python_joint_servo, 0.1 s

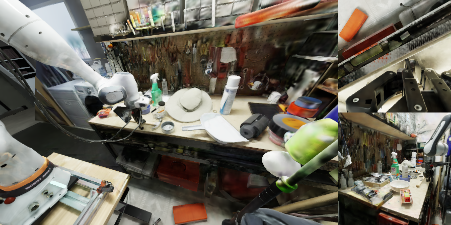R joints -14 5 -21 -144 4 151 -10, 381 -272 13, 1 0 -100, 49 87 0, 13. Camera -24 -616 449, 78 27 -57, 28 -96 -8
arm.servo_j([-0.251, 0.091, -0.363, -2.512, 0.078, 2.638, -0.180])
arm.gripper.move(0.013)

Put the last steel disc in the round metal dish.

arm.servo_j([-0.251, 0.090, -0.364, -2.509, 0.073, 2.625, -0.177])
arm.gripper.move(0.000)
